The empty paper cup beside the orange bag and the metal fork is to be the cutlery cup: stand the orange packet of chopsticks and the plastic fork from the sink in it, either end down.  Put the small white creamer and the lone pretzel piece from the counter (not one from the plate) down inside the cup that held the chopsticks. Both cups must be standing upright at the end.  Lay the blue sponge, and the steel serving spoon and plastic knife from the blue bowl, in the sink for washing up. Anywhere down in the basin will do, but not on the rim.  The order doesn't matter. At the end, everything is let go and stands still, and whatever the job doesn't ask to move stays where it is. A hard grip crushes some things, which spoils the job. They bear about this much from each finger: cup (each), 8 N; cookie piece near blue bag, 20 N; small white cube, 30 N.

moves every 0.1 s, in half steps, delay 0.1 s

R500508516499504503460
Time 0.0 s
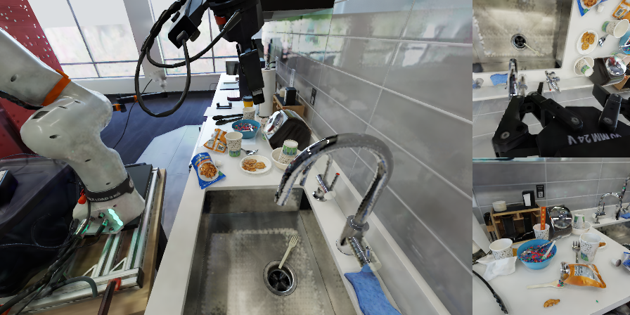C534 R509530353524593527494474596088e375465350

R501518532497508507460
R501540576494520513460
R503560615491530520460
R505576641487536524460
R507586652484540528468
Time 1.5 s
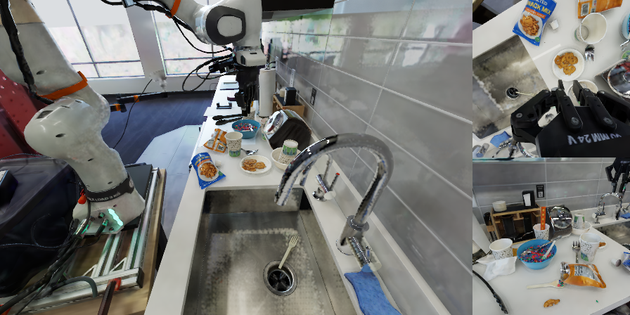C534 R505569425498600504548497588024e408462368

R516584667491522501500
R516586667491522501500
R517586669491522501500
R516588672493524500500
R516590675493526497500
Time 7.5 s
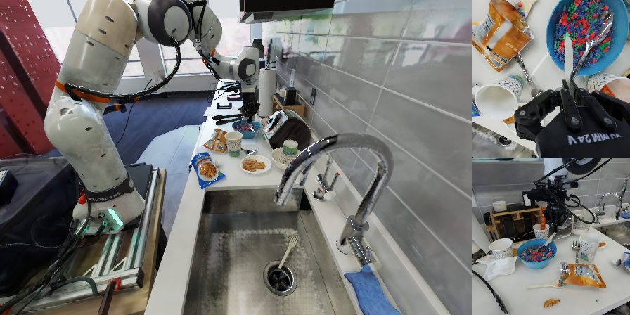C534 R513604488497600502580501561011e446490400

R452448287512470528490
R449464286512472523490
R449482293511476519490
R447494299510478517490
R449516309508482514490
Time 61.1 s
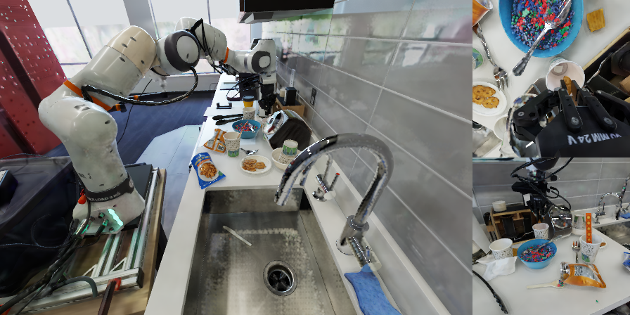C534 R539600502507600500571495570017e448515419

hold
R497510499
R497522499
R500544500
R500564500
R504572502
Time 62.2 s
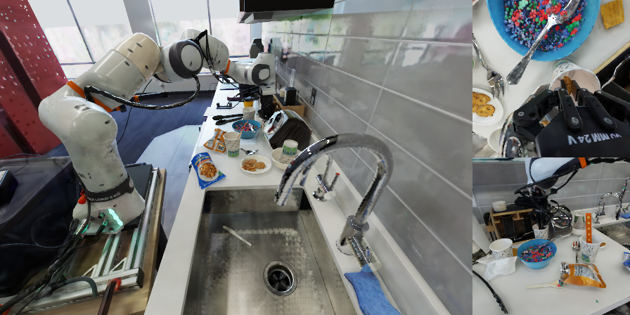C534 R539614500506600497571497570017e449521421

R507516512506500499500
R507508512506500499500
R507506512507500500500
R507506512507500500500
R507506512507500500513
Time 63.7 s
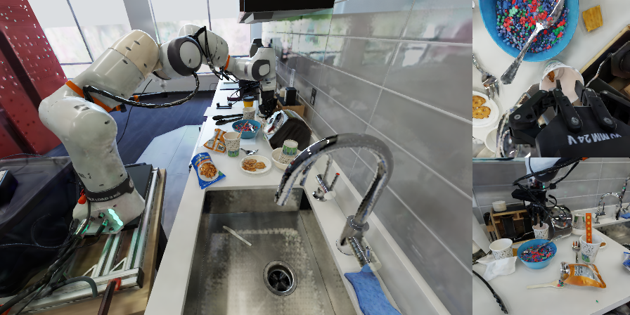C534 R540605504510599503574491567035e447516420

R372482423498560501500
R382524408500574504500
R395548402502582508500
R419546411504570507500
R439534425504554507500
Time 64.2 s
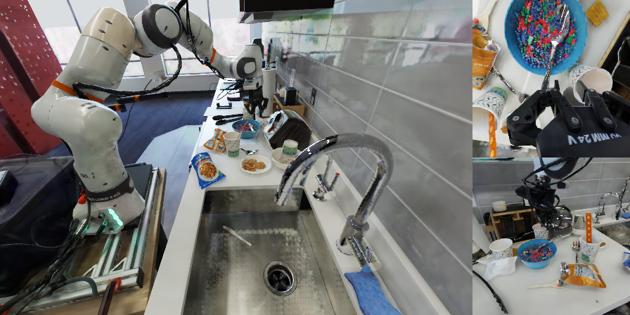C534 R524605498510600501594490533038e436499419

R456512445502534503500
R466496459502520503500
R473486470501510502500
R477484474
R478486476
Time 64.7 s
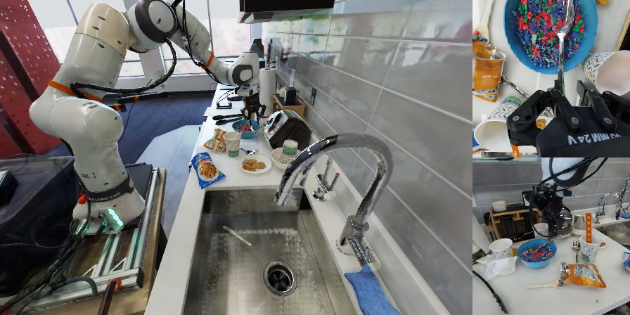C534 R521610492508600501598492516038e433496418

R479488477
R480492479
R482498481
R488504484
R496508489
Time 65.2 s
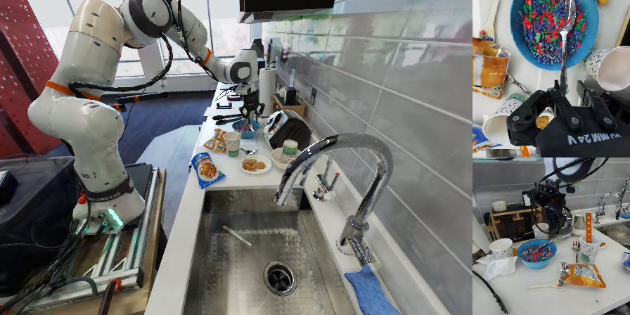C534 R519607491508600502599492515038e431493416

R500508496
R503504501
R505502504
R506500506
R504500507
R506500506
R504500507
R504500507
R505502504
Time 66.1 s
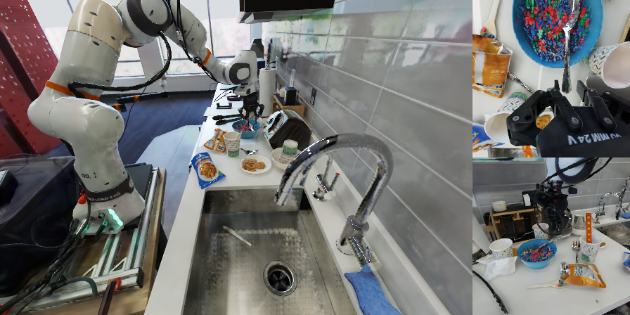C534 R518608489508600501599492514038e430492416

R504502502
R503504501
R503504501
R503504501
R502504499
hold
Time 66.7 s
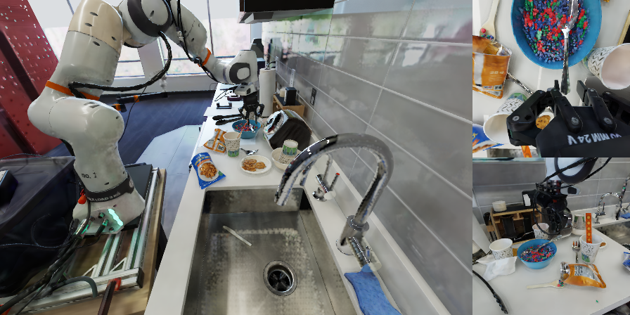C534 R518608490508600501599492514038e431492416

hold
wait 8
R498510501
R498522501
R501542502
R502560503500498500500
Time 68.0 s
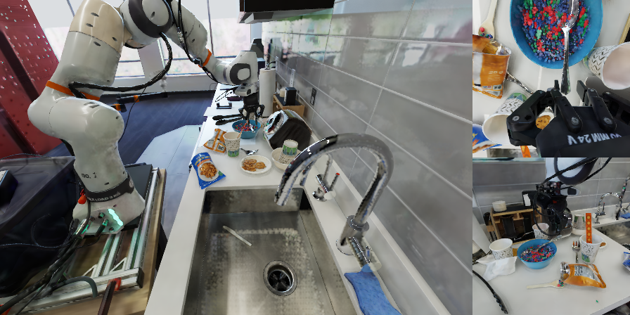C534 R518609489508600500599492514038e431493417

R506562506
R510558508
R511542510503496498500
R510528513505496497500
R508514514505496497500
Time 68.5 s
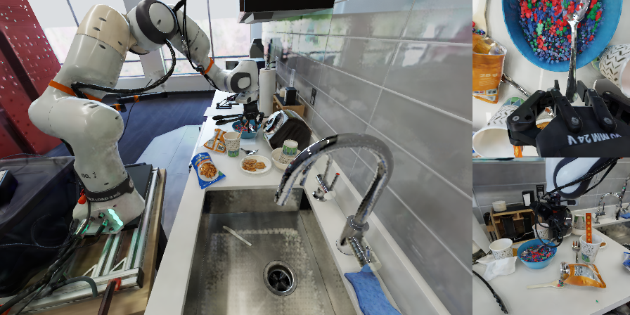C534 R518619488506600498599494514038e433497419

R507506512505498497500
R505504513505498497500
R504504511505498497500
R506504510505498497462
R504506507503498498462
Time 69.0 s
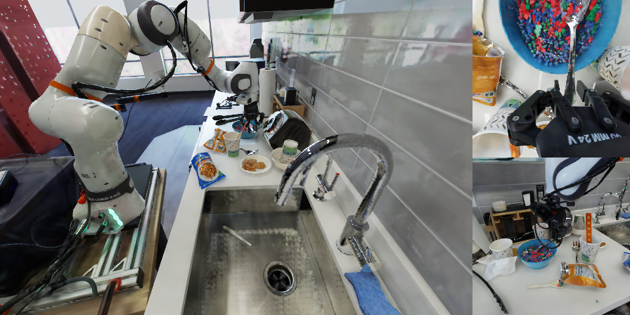C534 R518619489507600500599493515036e433498420

R502504503502498499465
R500504500500498500474
R500502500500500500481
R499502498500500500481
R499502498500500500481
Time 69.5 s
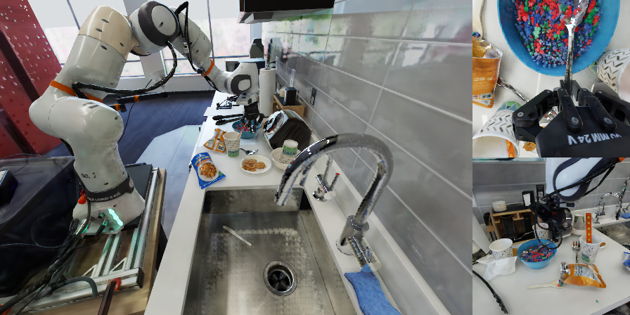C534 R519620490508600501598492515019e433497419

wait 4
R500488493
R500474488
R496440470501498502490
R489404455503494501490
R452370435504478500490
R410350419507464500490
R368346404511450498490
R339348394513442499490
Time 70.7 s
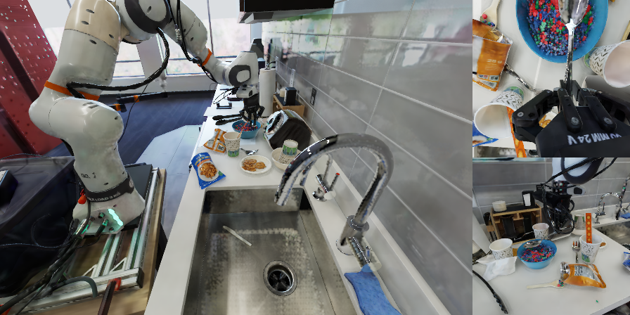C534 R517606485508600505596490526019e430487411

R338374378512440500490
R347398365513440502490
R383440346511444503490
R413472335509450504490
R454514318506456506490
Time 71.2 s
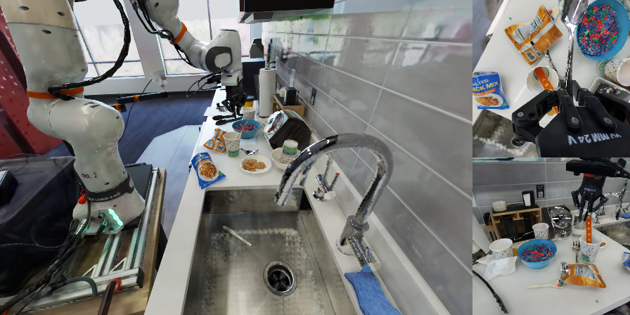C534 R495587467504599515581488557019e417467385

R485542307504460507490
R504562304503464510490
R516572309503466510490
R520576316503468510490
R523578321503468510490
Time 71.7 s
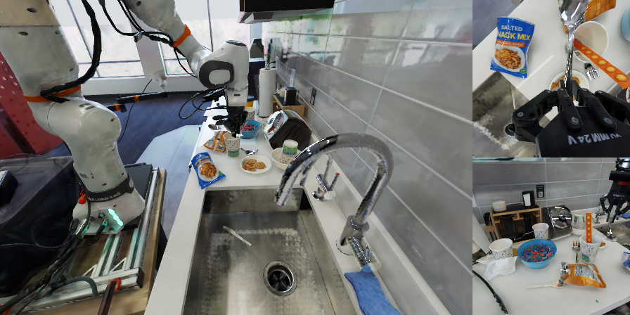C534 R495597431495598517565491575019e417463371

R527582323503468510490
R532586323502466511490
R533590324500468512490
R535592328498468513490
R539604346497478511490
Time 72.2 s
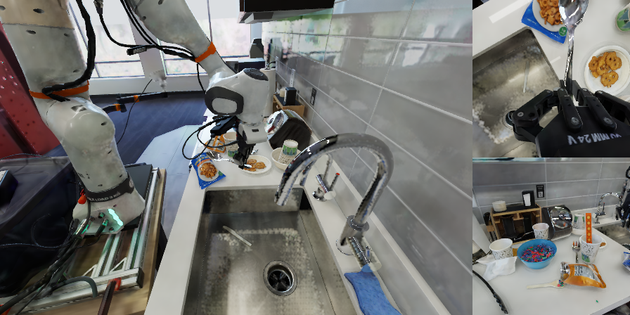C534 R501612396488598517549491587019e426467373

R545616364499486510490
R547642395500500504490
R550664419501510502490
R553686440501522497490
R555700451501530495490
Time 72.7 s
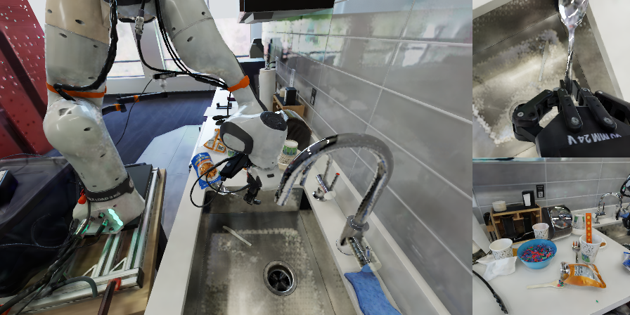C534 R507631373486597518547491588019e444478380

R548692467500526496490
R544678476501522497490
R538644489501512497490
R534612498501506497490
R530572503
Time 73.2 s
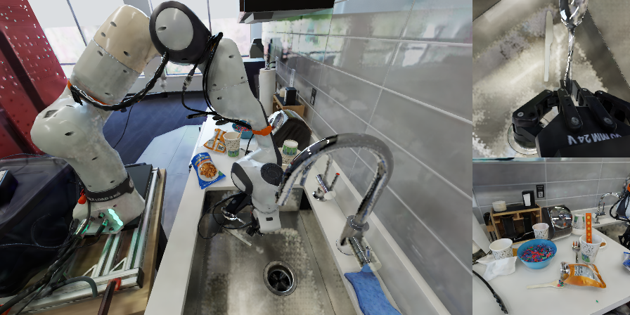C534 R511668366490597520560490579019e467504380

R527544502
R525518503
R522502501
R519494500
R516492500
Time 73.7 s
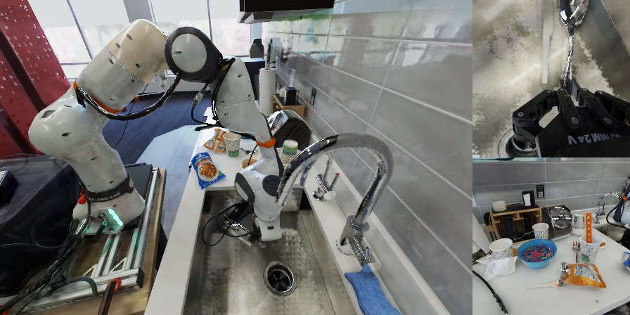C534 R513676366490597520561490579019e472512379

R513492499
R512494500
R510494501
R505494501
R503496501
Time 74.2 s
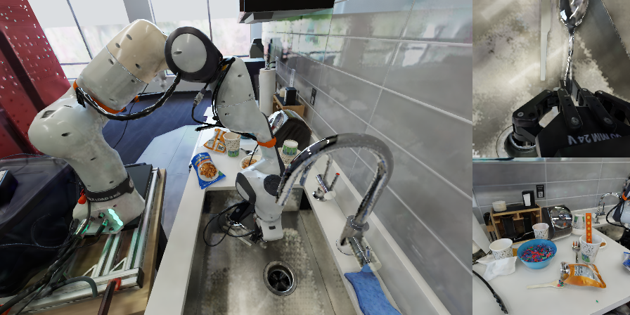C534 R515676366491598520560489579019e472512379

R500496500
hold
hold
R498496501
R498496501
R498496501
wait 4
R496498500
R496500500
R496498500500500500515
R497498499500500500515
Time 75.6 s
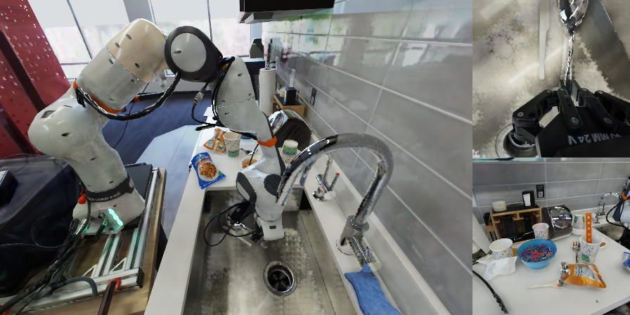C534 R515675366492598520560489579019e472512379

R498498501500500500515
R500500500500500500508
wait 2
R500480500
R500460500
R484420496494508494540
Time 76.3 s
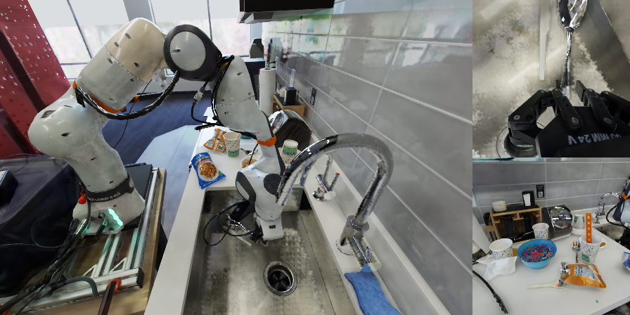C534 R515674366492597521560488579034e470510379

R465388493488514491540
R428368485476530484540
R397360484468542477540
R391366470475548478533
R396374455485546479525
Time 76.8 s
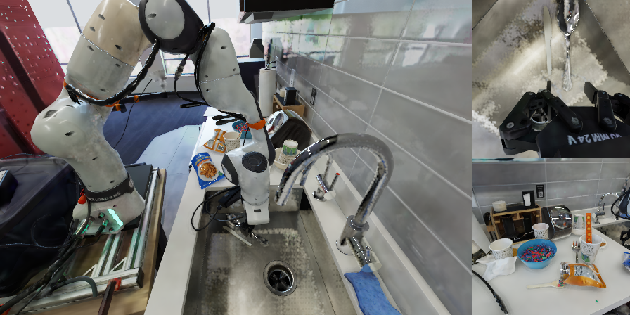C534 R508657363505599510571490570067e461495379

R434388416506544483516
R471398385525542483507
R502404359539542484500
R516408348550542482500
R521410348553538480500
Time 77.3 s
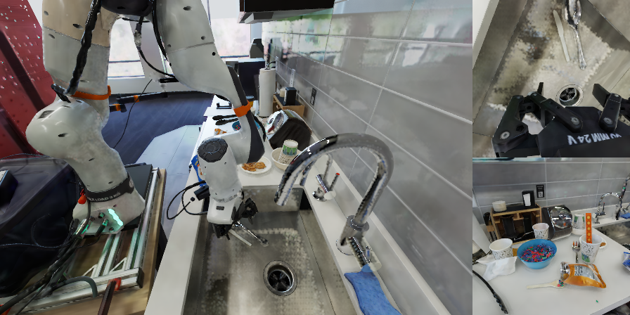C534 R498640345516598511586480546088e448478368

R521412355554538482500
R527420370550536486500
R541430378548534490500
R566444393543530493500
R580460401538526498500
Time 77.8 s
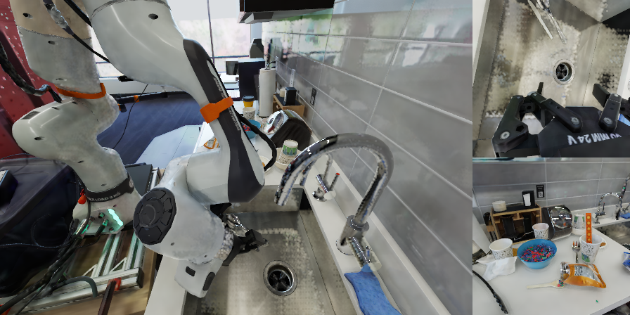C534 R501624317534587535590458516088e439473349

R600482414533520504500
R614502425527516510500
R635524441523510514500
R650538455517506518500
R665550469516502519500
